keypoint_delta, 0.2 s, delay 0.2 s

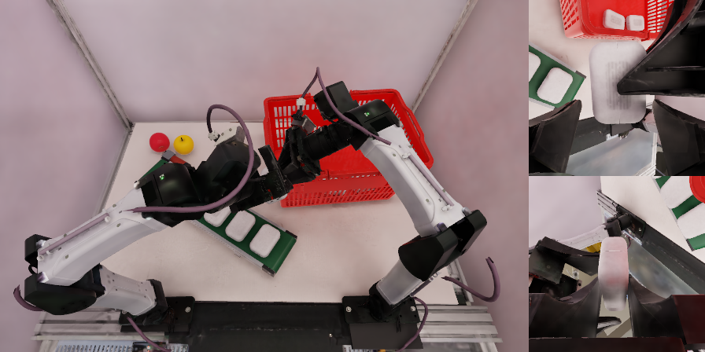R 19 534 359, -80 60 -4, 60 80 2, 27. L 0 530 332, 44 60 67, 81 -59 1, 86. Camera 872, -2 83 56, 100 2 0

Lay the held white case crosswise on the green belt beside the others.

R500501500516521501483477500 L502500501495502502503498501
